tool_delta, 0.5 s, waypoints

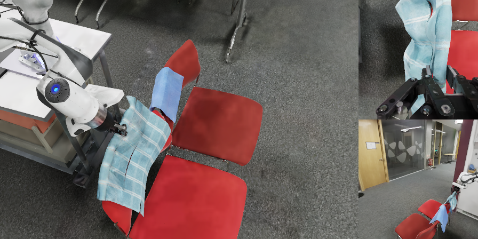R -209 862 584, 31 92 24, 91 -21 -36, 29. Camera 1705, 0 80 60, 100 0 0

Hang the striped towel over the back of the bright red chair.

R502492499501498501471
